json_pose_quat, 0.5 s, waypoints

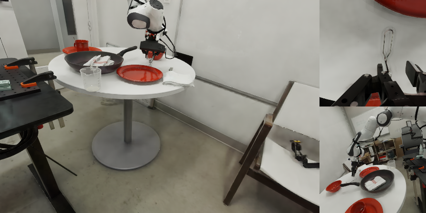R 799 -63 61, 36 36 -86, -64 76 5, 34. Camera 15 -763 336, 69 50 -52, 64 -76 11
{"arm": {"position": [0.799, -0.063, 0.061], "rotation": [0.238, -0.324, 0.909, 0.114], "gripper": 0.034}}

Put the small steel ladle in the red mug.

{"arm": {"position": [0.806, -0.065, 0.010], "rotation": [0.256, -0.340, 0.900, 0.098]}}
